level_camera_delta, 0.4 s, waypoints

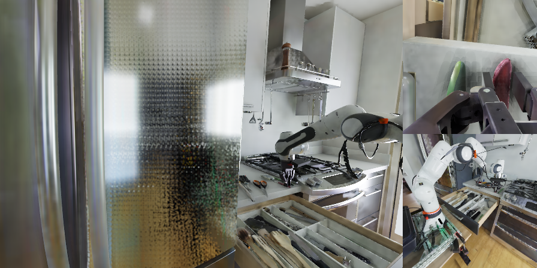R 579 411 1026, 9 100 -1, -86 8 -51, 26. Camera 429, 0 9 100, 100 -3 0

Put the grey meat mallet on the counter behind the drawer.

R502456489501497502511
